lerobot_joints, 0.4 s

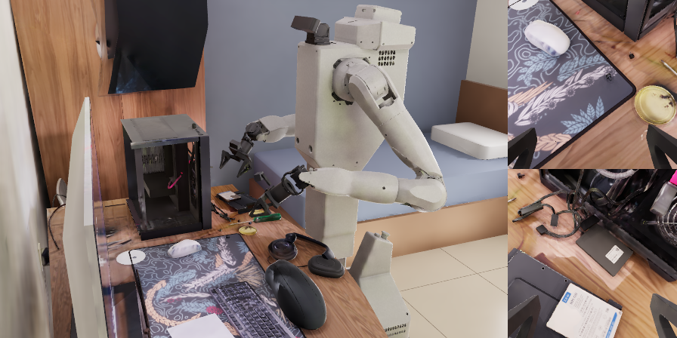R joints 36 -35 -3 134 -2 -41 23, 371 -236 138, 66 33 -68, 60 -77 21, 89. L joints -26 31 -3 -131 4 46 25, 408 186 140, 63 -41 -66, -61 -79 -9, 89. Camera 976 1695 883, -33 -88 -34, -94 35 0
{"right_j1.pos": 36.2, "right_j2.pos": -35.1, "right_j3.pos": -3.4, "right_j4.pos": 134.1, "right_j5.pos": -2.0, "right_j6.pos": -41.1, "right_j7.pos": 23.3, "right_grip.pos": 99, "left_j1.pos": -26.5, "left_j2.pos": 30.6, "left_j3.pos": -2.6, "left_j4.pos": -130.6, "left_j5.pos": 4.1, "left_j6.pos": 46.2, "left_j7.pos": 24.9, "left_grip.pos": 99}

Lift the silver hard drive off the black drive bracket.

{"right_j1.pos": 22.6, "right_j2.pos": -58.6, "right_j3.pos": 7.6, "right_j4.pos": 128.1, "right_j5.pos": -4.1, "right_j6.pos": -45.9, "right_j7.pos": 46.2, "right_grip.pos": 99, "left_j1.pos": -8.3, "left_j2.pos": 49.5, "left_j3.pos": -18.7, "left_j4.pos": -129.3, "left_j5.pos": 4.2, "left_j6.pos": 52.8, "left_j7.pos": 44.3, "left_grip.pos": 91}
